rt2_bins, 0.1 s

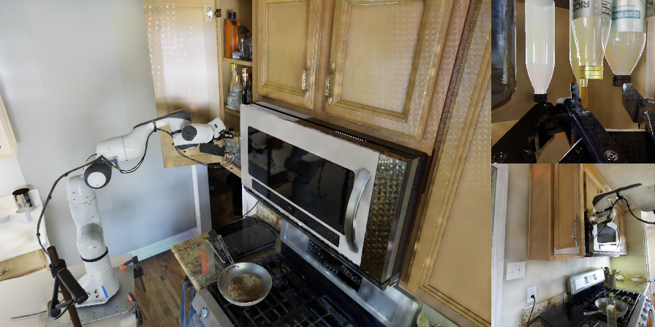R 727 126 708, 72 62 -31, -66 75 0, 47. Camera 268 -1373 1243, 31 86 -41, 94 -35 -1

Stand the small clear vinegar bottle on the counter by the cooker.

0 133 133 126 128 128 128 119
